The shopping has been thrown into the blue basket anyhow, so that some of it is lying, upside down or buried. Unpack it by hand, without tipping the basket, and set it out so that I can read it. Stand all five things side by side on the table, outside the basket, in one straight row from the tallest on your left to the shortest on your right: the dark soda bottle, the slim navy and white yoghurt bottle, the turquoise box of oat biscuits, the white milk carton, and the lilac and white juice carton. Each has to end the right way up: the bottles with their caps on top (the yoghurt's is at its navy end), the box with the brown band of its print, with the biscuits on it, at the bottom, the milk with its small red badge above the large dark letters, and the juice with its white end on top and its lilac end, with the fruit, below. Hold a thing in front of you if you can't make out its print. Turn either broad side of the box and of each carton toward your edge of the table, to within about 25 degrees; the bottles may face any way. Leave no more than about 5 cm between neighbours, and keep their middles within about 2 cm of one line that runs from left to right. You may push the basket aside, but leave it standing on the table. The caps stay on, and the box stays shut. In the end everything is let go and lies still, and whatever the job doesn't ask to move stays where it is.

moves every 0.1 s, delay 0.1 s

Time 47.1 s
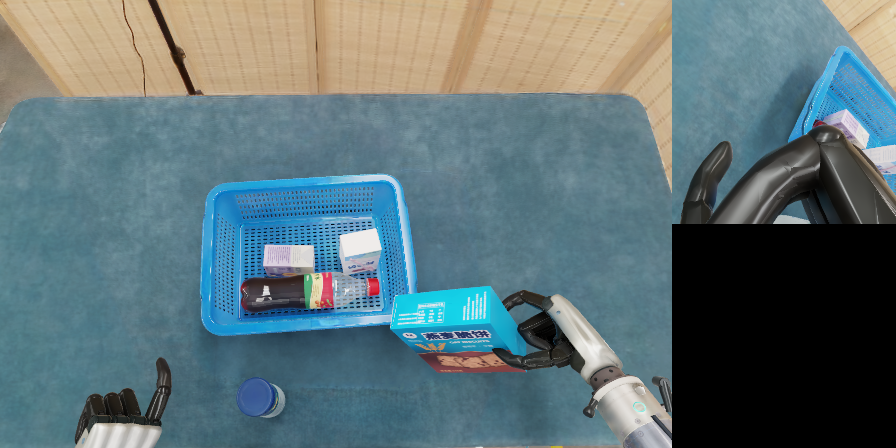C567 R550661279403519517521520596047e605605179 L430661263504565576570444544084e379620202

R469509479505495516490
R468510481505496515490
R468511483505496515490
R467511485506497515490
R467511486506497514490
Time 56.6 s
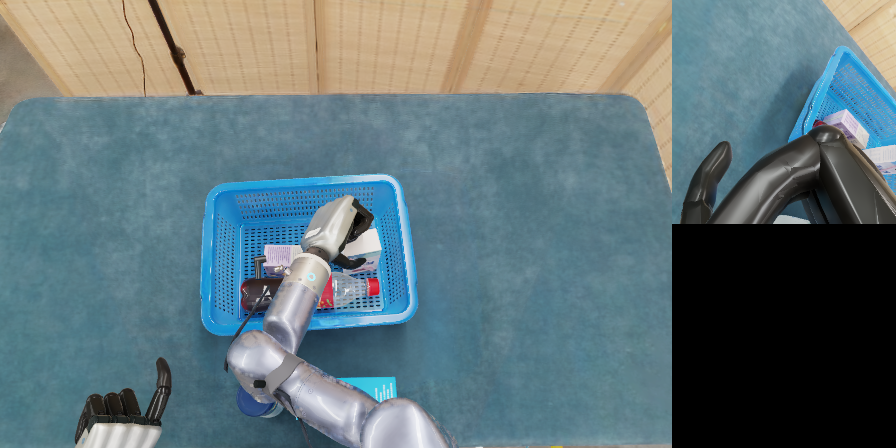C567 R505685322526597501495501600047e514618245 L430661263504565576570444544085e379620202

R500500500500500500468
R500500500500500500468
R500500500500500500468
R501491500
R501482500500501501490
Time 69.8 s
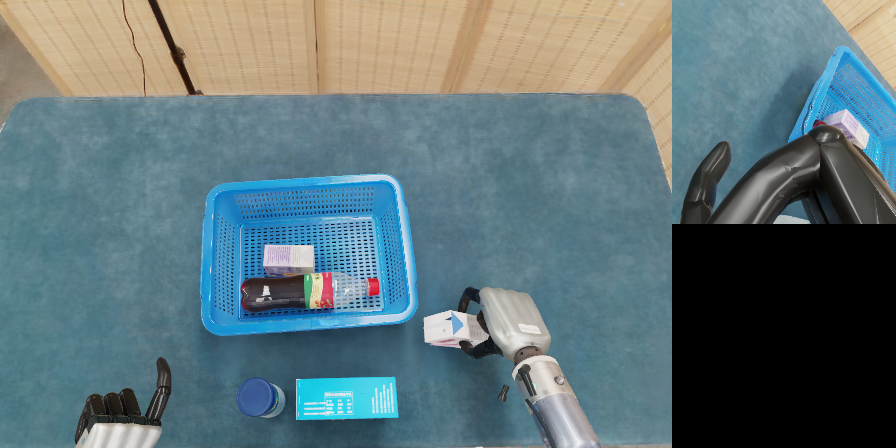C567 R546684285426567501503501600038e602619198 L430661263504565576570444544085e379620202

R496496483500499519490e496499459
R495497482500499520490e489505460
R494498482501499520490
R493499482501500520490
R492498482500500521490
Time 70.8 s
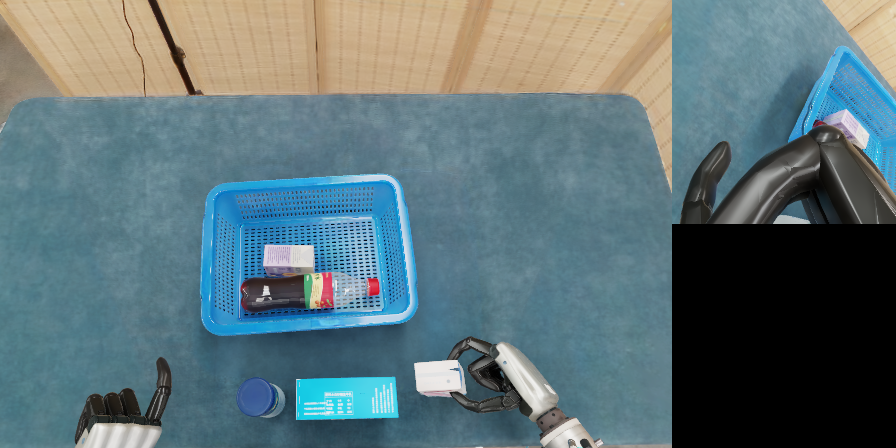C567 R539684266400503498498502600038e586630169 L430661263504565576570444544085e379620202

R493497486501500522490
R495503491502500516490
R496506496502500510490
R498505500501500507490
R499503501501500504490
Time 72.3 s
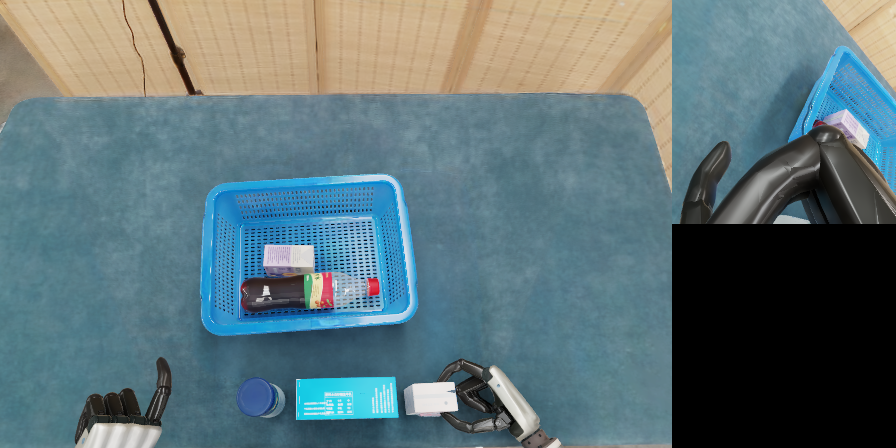C567 R537692260403476497497500600038e580640177 L430661263504565576570444544085e379620202

R501498502
R501498502
hold
hold
hold
hold
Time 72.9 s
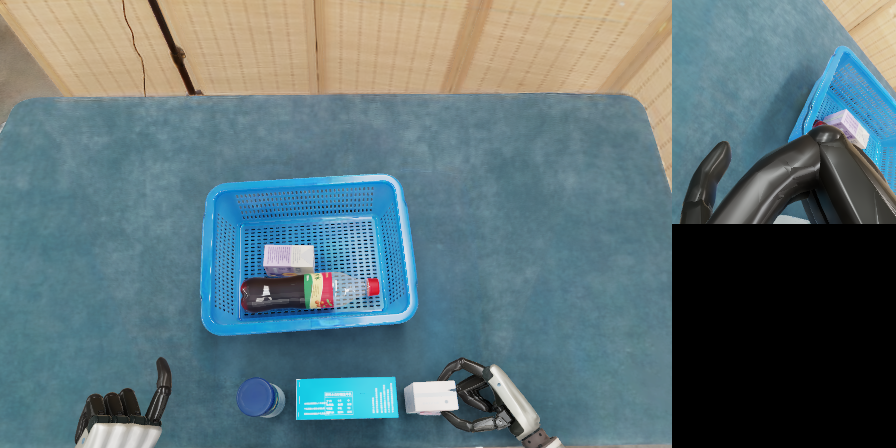C567 R537691261403475498498500600038e580640177 L430661263504565576570444544085e379620202

hold
R500500500500500501540
R500500500500500500540
R499500500500500500528
R500502499500501500507
R507490499
R511476500e517482488
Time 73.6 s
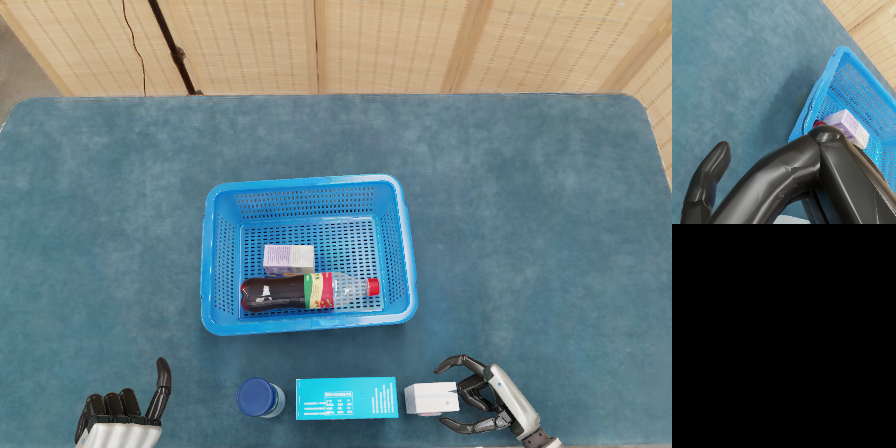C567 R537690261404474498498499600064e581639176 L430661263504565576570444544086e379620202

R505464507501498492500e522473483
R494459514502497486500
R485470520503497484500
R481486522502498485500
R477495523502498487500
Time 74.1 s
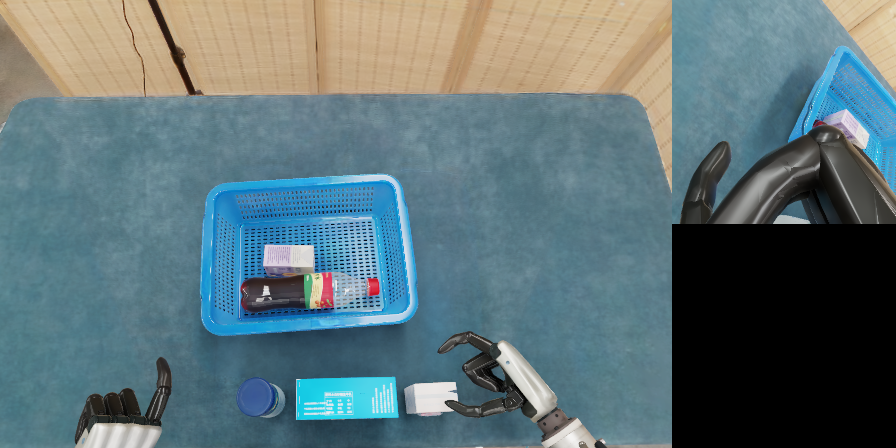C567 R536674266401488494495496600064e588629170 L430661263504565576570444544086e379620202

R474497523502498487500
R474501523501498487495
R474501524501497488495
R474502524501498488500
R473502523501498487500
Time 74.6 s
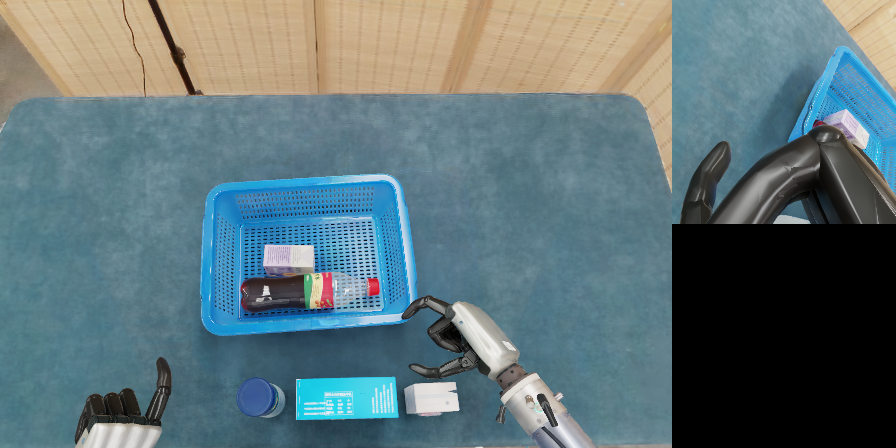C567 R522672280401513491490495599064e594629184 L430661263504565576570444544086e379620202

R472502523501497487494
R473502523500497487494
R472503523500498488495
R472503522500498487500
R471503522499498487500
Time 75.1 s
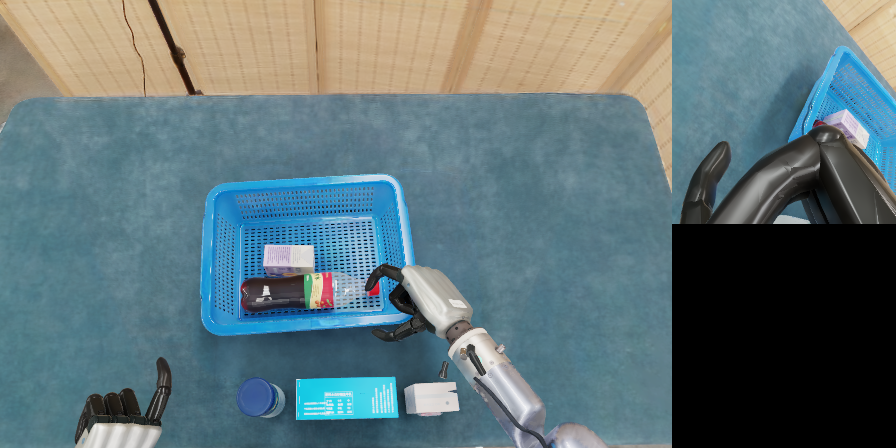C567 R509673292407535488486497599058e594627211 L430661263504565576570444544086e379620202

R471502522499498488500
R472503522499498488500
R470502522499498487500e465480557
R470501522498499487500e459476553
R471501522498498486500
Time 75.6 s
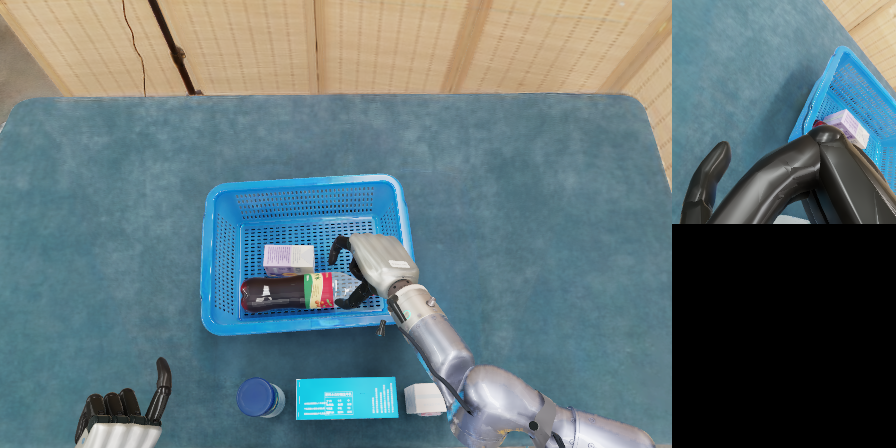C567 R494675304417554484483503598057e580620240 L430661263504565576570444544086e379620202

R471501522498499486500
R468499521498499486500
R468499520497500486500
R469498520497500486500
R480498511498500492500
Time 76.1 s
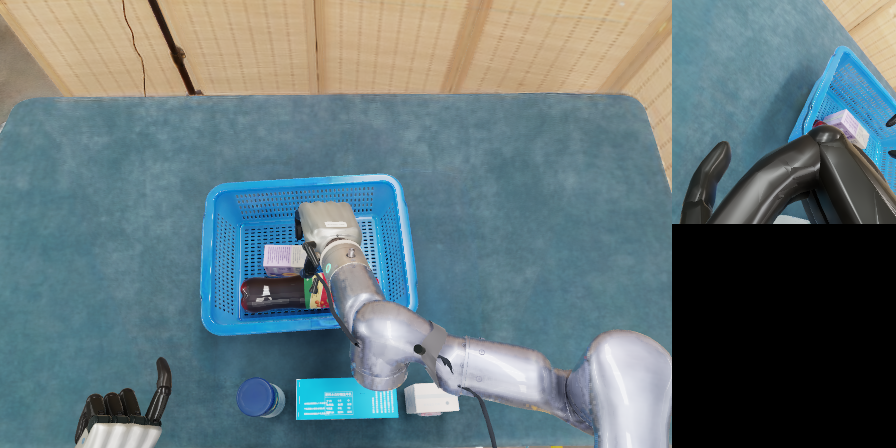C567 R481675315435573481484511598057e555609257 L430661263504565576570444544086e379620202

R481499507498500493500
R484502510497501490500
R483499506498500494500
R486503504498500495500
R490507505498500493500
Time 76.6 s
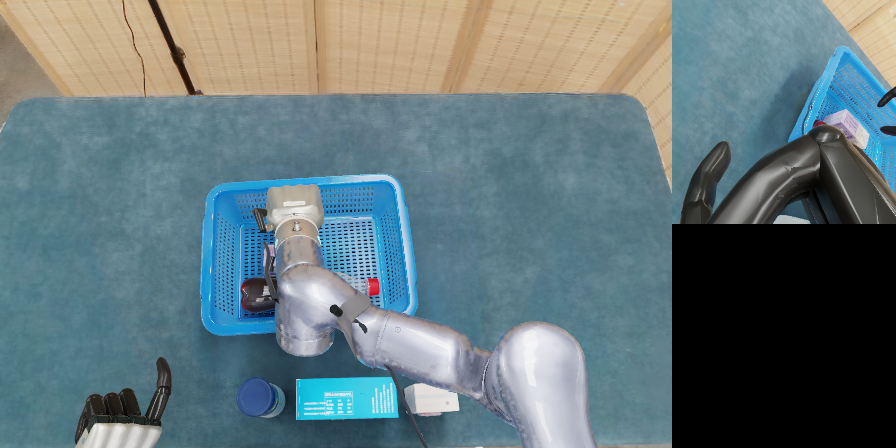C567 R473675320446581478486517598057e535603259 L430661263504565576570444544086e379620202

R488505503499500495500
R491506500
R496507499
R498508498499500499500
R498506499
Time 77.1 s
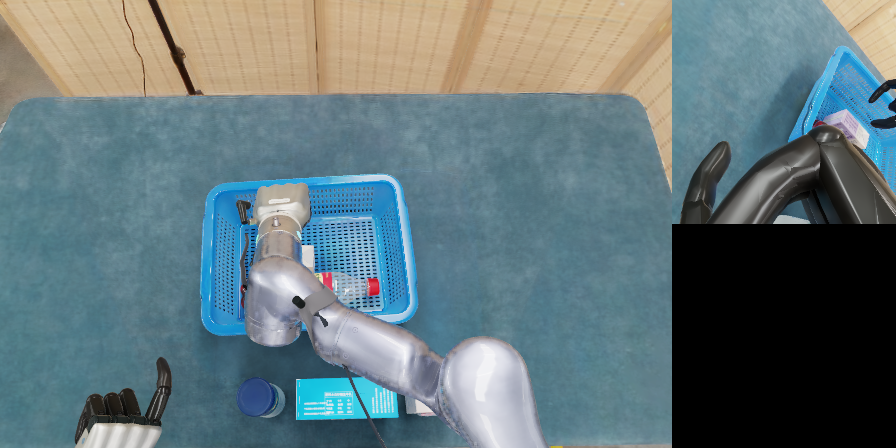C567 R469678322451584478488519597057e526604257 L430661263504565576570444544086e379620202

R498506498
R499507498
R500507499
R501505500
R501502500
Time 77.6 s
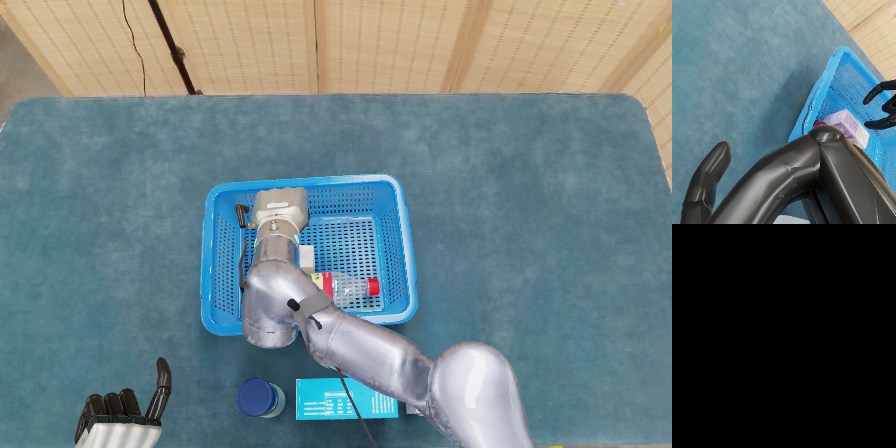C567 R469681321451584477488520597057e524605256 L430661263504565576570444544086e379620202

hold
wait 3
R501509497
R501517495500499499500
R501521494
R500519496
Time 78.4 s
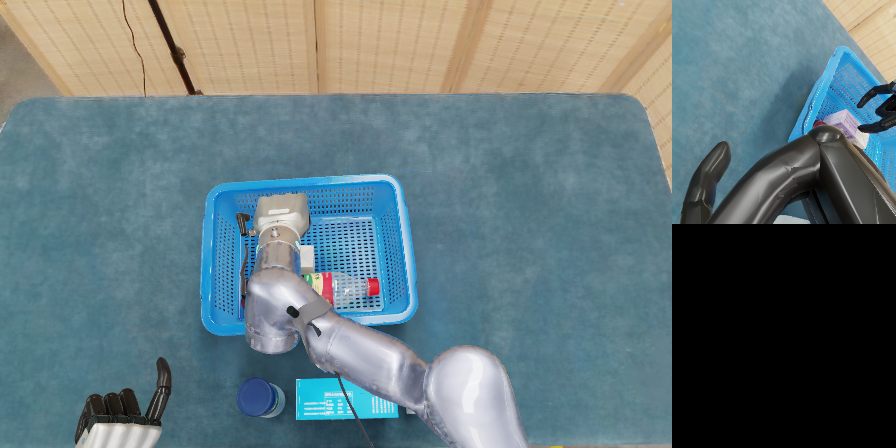C567 R469685320452584477487520597057e524607255 L430661263504565576570444544086e379620202

R501517496
R500515496
R501512498
R501510498
R500506499500499500460
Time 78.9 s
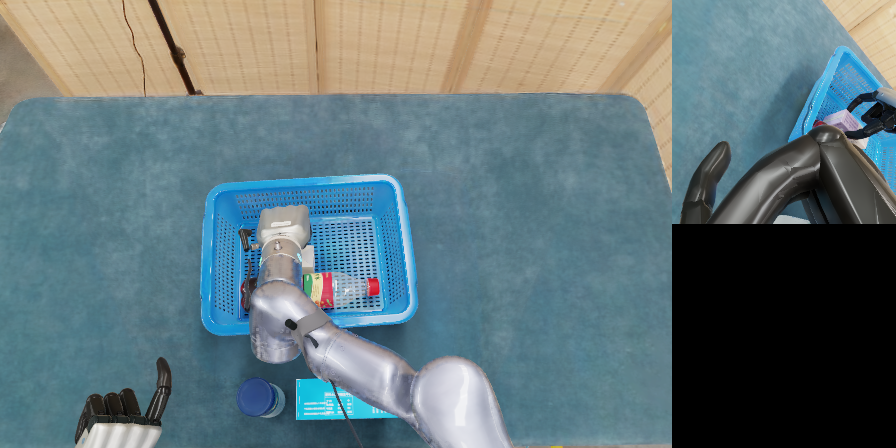C567 R469692318452585477487520597057e522611253 L430661263504565576570444544086e379620202

R500503499500499500460e499496501
R501501500500500500467e499495501
R501500500500500500467
R500500500500500500467
R500497500
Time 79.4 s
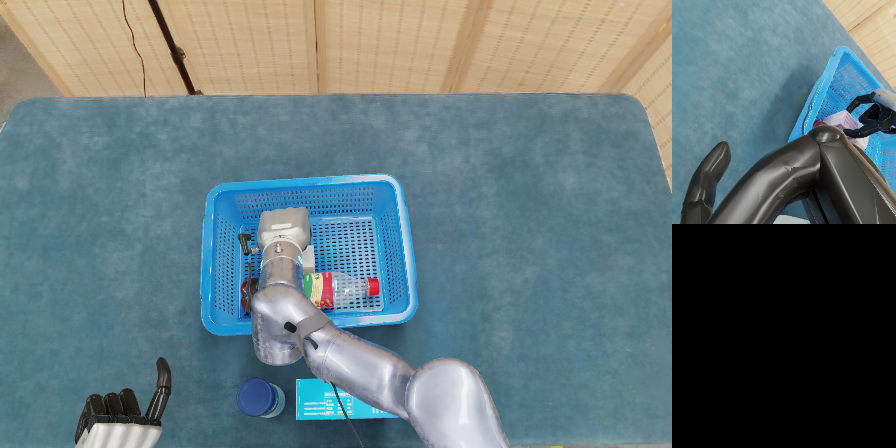C567 R469694318452584477487519597039e522610253 L430661263504565576570444544086e379620202

R500494500
R506481507502503500490
R512470516504505499490
R510478514504504499490
R502491506
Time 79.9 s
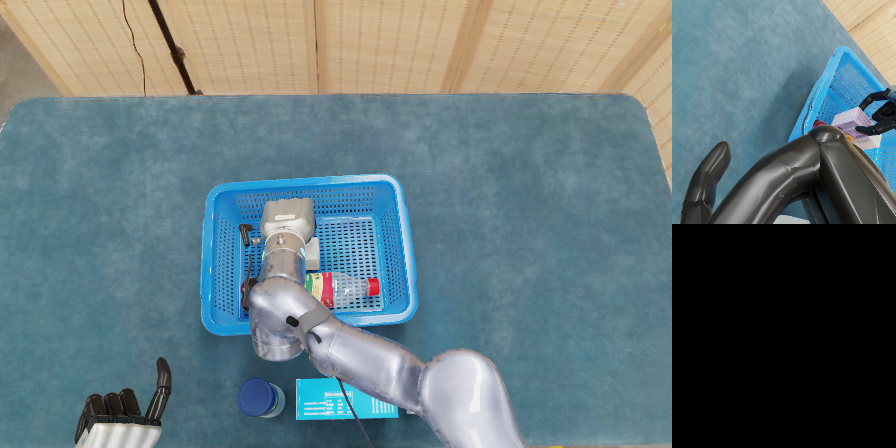C567 R472687321452586481491517598039e524607255 L430661263504565576570444544086e379620202

R498499499
hold
hold
R500498502
R500499501
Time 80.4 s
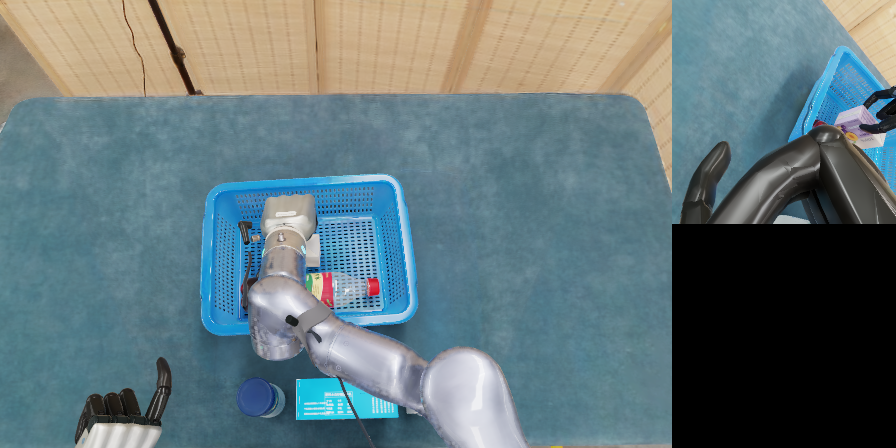C567 R472686321452586481491516598039e524606255 L430661263504565576570444544086e379620202

R500499501
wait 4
R501498502
R503496504501501500490
R512489511504505500490
R521484517505509499490
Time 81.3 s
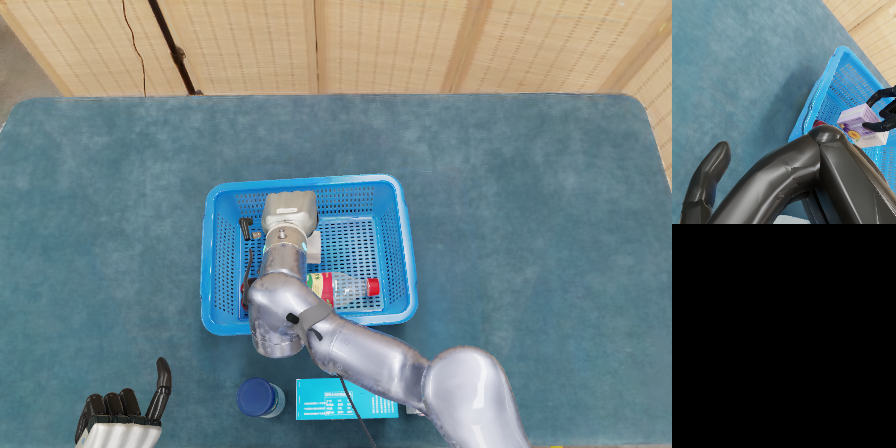C567 R472684323451586483492515599039e525606256 L430661263504565576570444544086e379620202

R529480518505512497490
R529480513505513498490
R528480506503514499490
R531481501501515498490
R532481497500516499490
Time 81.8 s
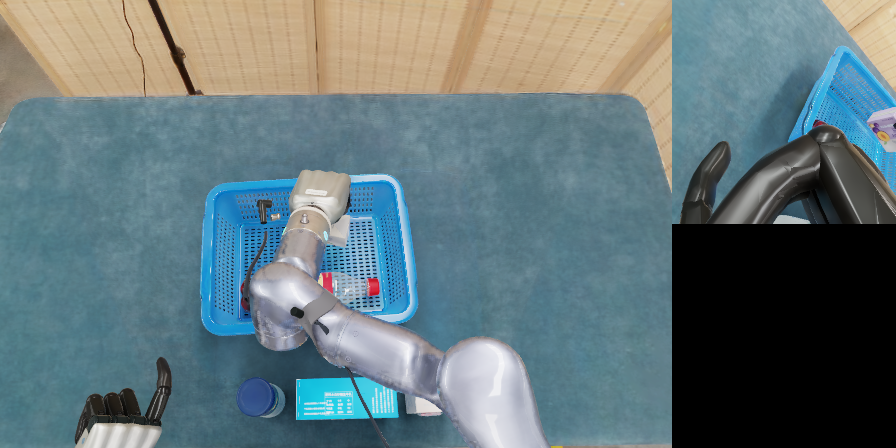C567 R486674329452588500514507599039e527602257 L430661263504565576570444544086e379620202

R530482493500516500490
R531484491500516500490
R533486489499517499490
R533488488499517500490
R532489488499516501490
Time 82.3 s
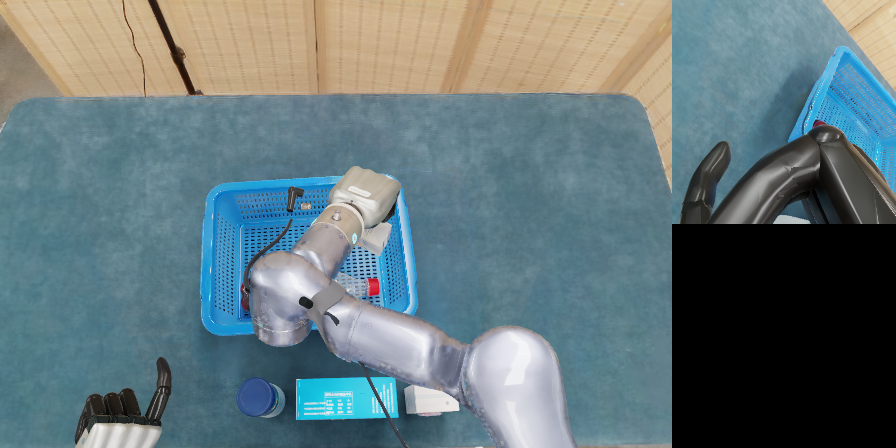C567 R500667325455588512539507592039e530597259 L430661263504565576570444544086e379620202

R533491487498516500490
R534492486499517500490
R533495485499517501490
R534497485498517501490
R534499485499517501490
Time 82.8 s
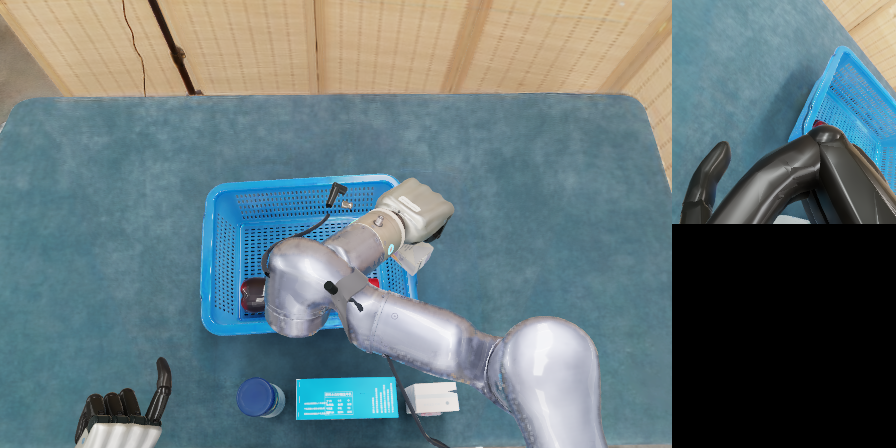C567 R519662318459588525566509575039e535595260 L430661263504565576570444544086e379620202

R534501484499517501490
R534504483498516501490
R533506483499516501490
R532508483499516502490
R532510483498516502490
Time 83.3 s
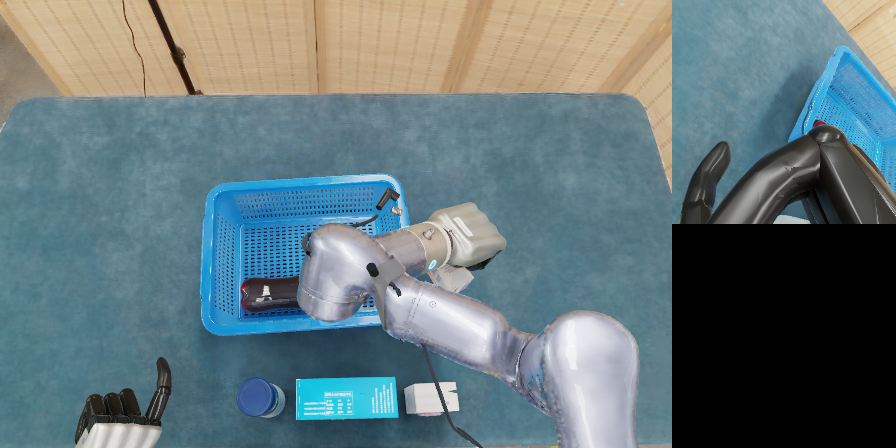C567 R535663311466587535584511552039e543596261 L430661263504565576570444544086e379620202

R531512483499516501490
R530513482499516501490
R529516480499516502490e516502499
R528517481499516502490e516501499
R529517481498515501490
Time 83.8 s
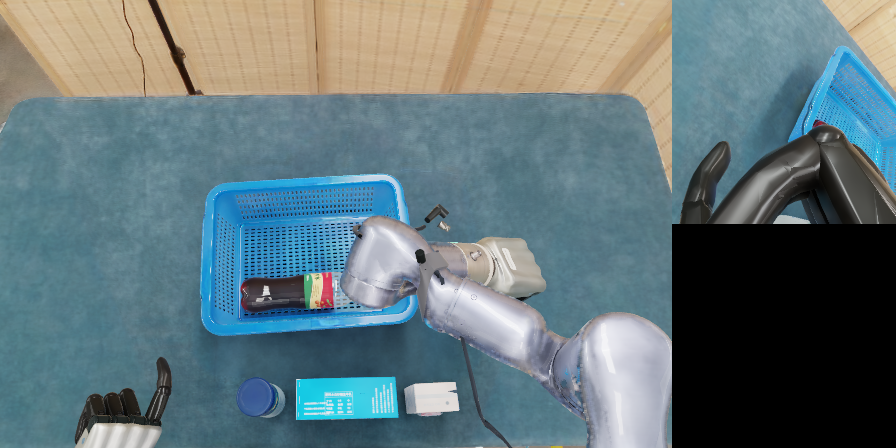C567 R550670303475586544595515526039e551600260 L430661263504565576570444544086e379620202

R528518481499516501490
R527519479500516502490
R525520479500516502490
R524521479500516502490e515506495
R522521479500515502490e514504495
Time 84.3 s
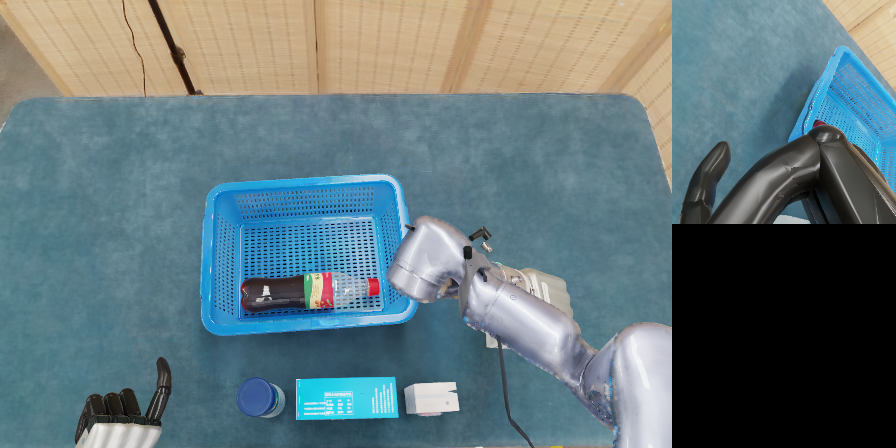C567 R564679294485585550598517499039e559604258 L430661263504565576570444544086e379620202

R514513487499508501490
R512512490500507500490
R511514490501508501490
R509512490499506501490
R505512494499504500490
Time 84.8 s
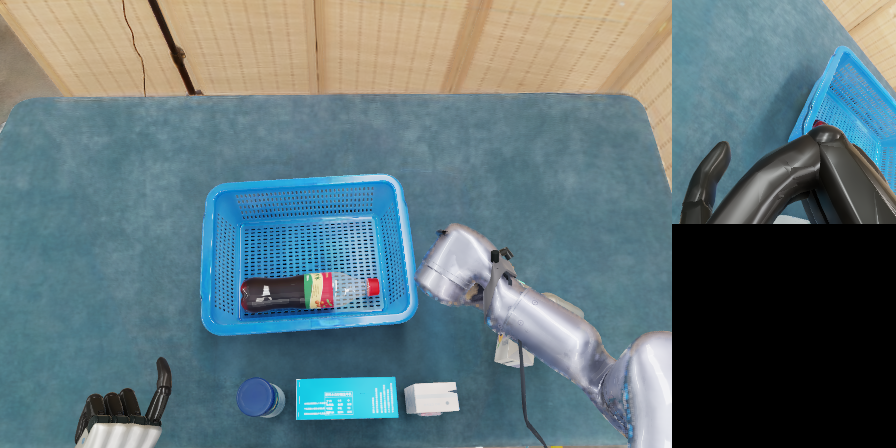C567 R571686288492584553597519483039e564606257 L430661263504565576570444544086e379620202

R503513495e499501500
R502512495500502501490e500499500
R502509497
R502508498
R501509497
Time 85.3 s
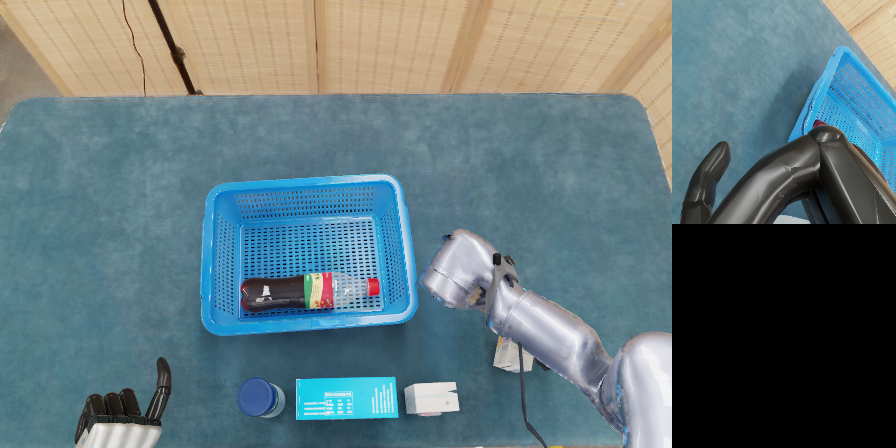C567 R573691287493584554596520480039e564607256 L430661263504565576570444544086e379620202

R500507498
R500507498
R500507498
R500507498
R500504498
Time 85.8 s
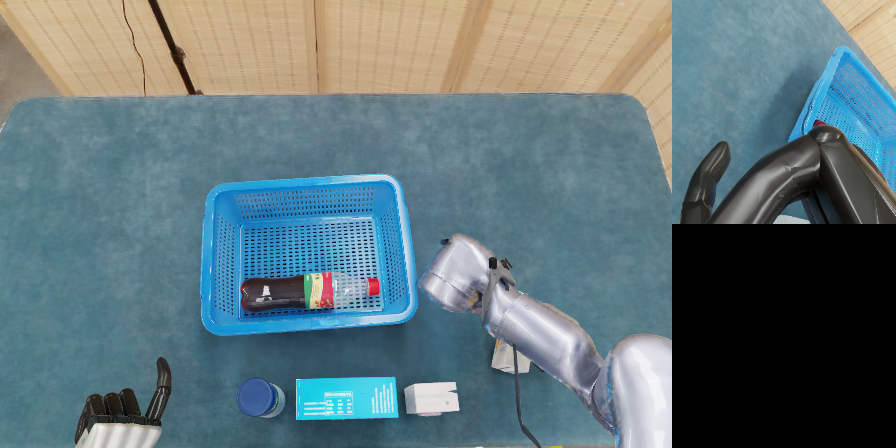C567 R573694287494584554596520480039e563609256 L430661263504565576570444544086e379620202

R500502498
R500502498
R500502498
R500501498
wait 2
R500500499500500500538 L503498502
R500500499500500500538 L506495505
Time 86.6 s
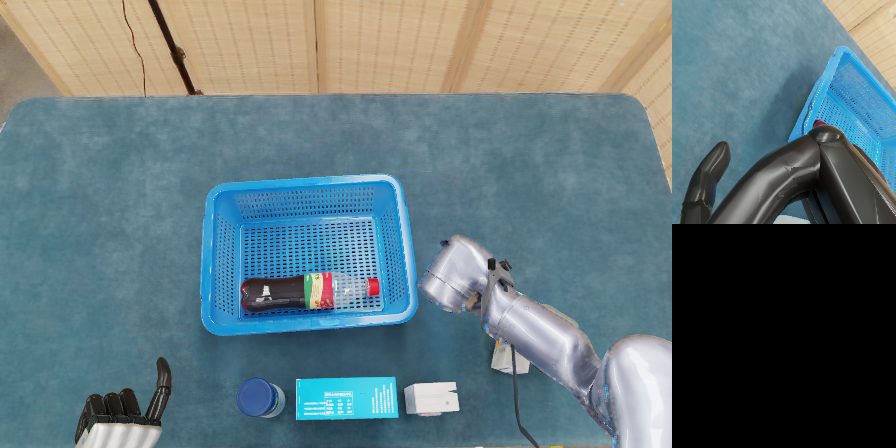C567 R573694286494584553596520480039e563610256 L430661263504565576570444544086e379620203

R500500500500500500527 L513497517494498498500
R500499500500500500507 L518499526489495497500
R500497500 L519505529486493496500
R500495500 L518510528484493495500
R503485500500497499500 L519513528484493495500
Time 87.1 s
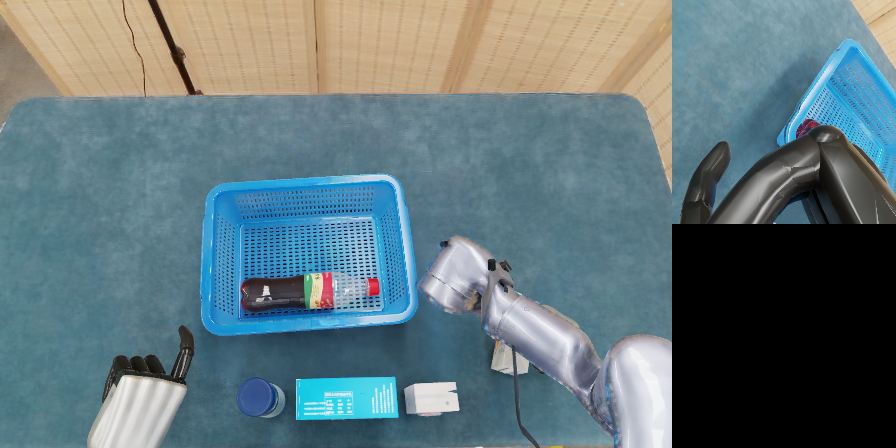C567 R573694286494585553596520480064e563609256 L437661273502576565564449558086e379619208

R505475500500494498500 L521513528484493495500
R506480500500488496500 L522513526484492495495
R503490501500483495500 L522512526484492495495
R502496500499481495500e505489501 L524513525484492494495
R503496501499481494500e504487502 L524513525484492495500
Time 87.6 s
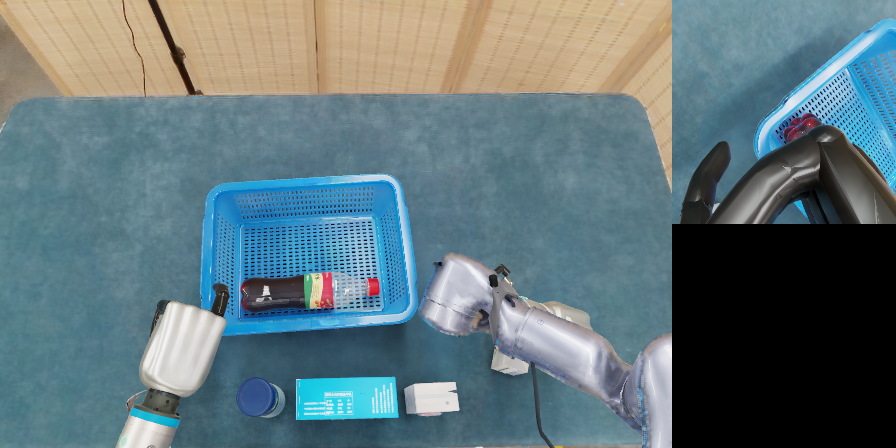C567 R574687286488585551599514500064e568605256 L447667288499591542551464578085e385625218

R502496501499480494500 L526513523484491495500
R500497502500480495500 L527512523484490495500
R501498501500480495500 L527512522484489496500
R501498501500481494500 L527512521483488497500
R501498501500481494500 L527511519483487498500
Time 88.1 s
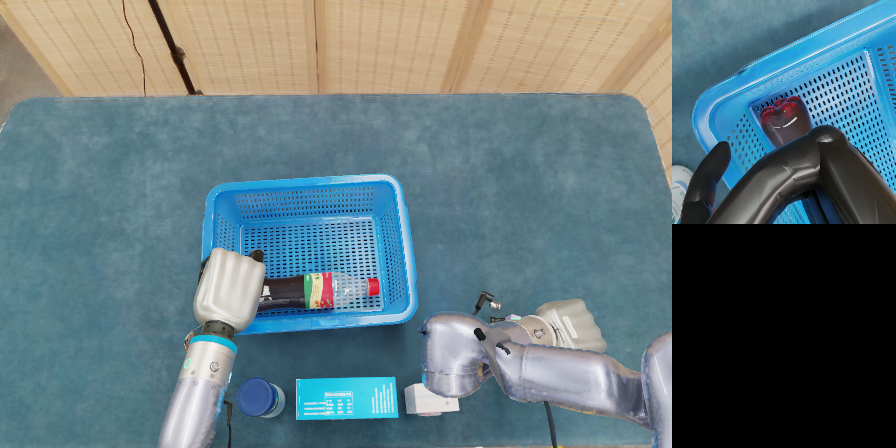C567 R575685286480588544594504534064e569601256 L459674300499599515534486593083e404632234

R501498501500481494500 L526510517484487498500e553489539
R501498500499481494500 L525508514484487499500e551479538
R500498500499480494500e498493502 L523505513484487501500
R500498501500480494505e497494502 L523504510484487501500
R500498501500481493505 L522504508484487501500
